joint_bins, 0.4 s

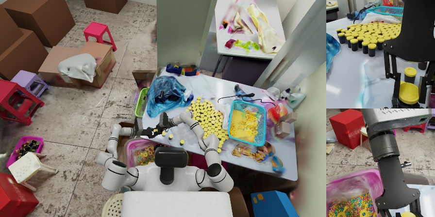R joints 61 114 -97 -51 -111 -74 117, 380 72 119, 0 63 -78, 100 0 -1, 28. L joints -27 -108 85 49 93 73 -84, 380 76 73, 21 -81 -54, -97 -25 0, 29. Camera -142 38 1332, 51 -1 -86, 2 -100 3

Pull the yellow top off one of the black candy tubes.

112 140 112 96 100 151 181 0 143 127 121 124 130 115 134 1
